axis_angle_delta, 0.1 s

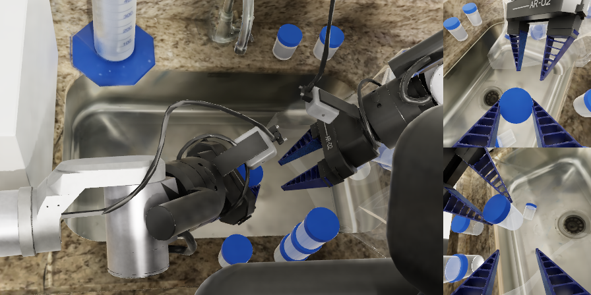R 317 -52 214, -16 72 -67, 92 -14 -37, 56. L 306 15 236, 43 -66 -62, -87 -49 -9, 44. Camera 3 207 954, 43 -19 -88, -8 -98 17

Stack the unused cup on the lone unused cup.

right position: 0.0 2.6 -0.5; rotation: -0.26 0.75 -0.61 24.4; gripper: 5.5
left position: -2.6 0.2 4.3; rotation: 0.31 -0.13 -0.94 18.9; gripper: 3.2
